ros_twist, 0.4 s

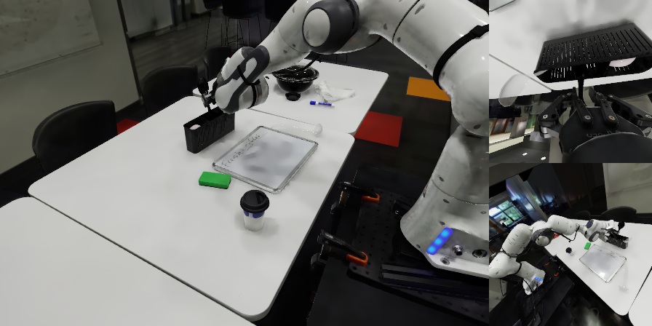R 803 -369 153, 66 -27 -70, 39 92 3, 35. Camera 182 573 663, 36 -73 -59, -90 -44 -1

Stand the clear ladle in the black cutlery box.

twist: {linear: {x: 0.001, y: -0.001, z: 0.001}, angular: {x: 0.00, y: 0.00, z: 0.00}}
gripper: {position: 0.036}
